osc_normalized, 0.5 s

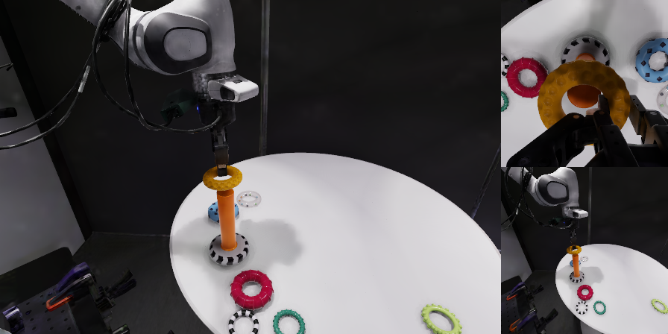R 516 -52 236, 1 -1 -100, 58 81 0, 25. Camera 188 -487 535, 61 63 -48, 71 -70 -1

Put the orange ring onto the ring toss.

[0.001, -0.001, 0.002, 0.000, 0.000, 0.000, 0.99]
